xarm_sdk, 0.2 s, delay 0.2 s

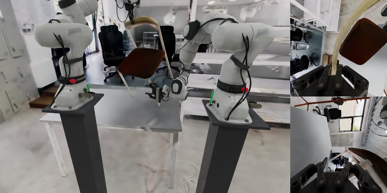R 496 72 964, 34 94 -2, 6 0 100, 66. L 766 231 1491, 45 -8 -89, -89 -8 -45, 18. Camera -756 -96 1476, 90 13 -42, 14 -99 0
right.set_servo_cartesian([495.7, 71.9, 963.6, 91.2, -3.1, 159.8])
right.set_gripper_position(630)
left.set_servo_cartesian([766.3, 230.7, 1490.6, -153.4, -6.4, -87.8])
left.set_gripper_position(171)

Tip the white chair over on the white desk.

right.set_servo_cartesian([490.9, 70.8, 953.4, 93.2, -3.3, 159.1])
right.set_gripper_position(626)
left.set_servo_cartesian([766.2, 230.8, 1490.6, -153.4, -6.5, -87.7])
left.set_gripper_position(3)
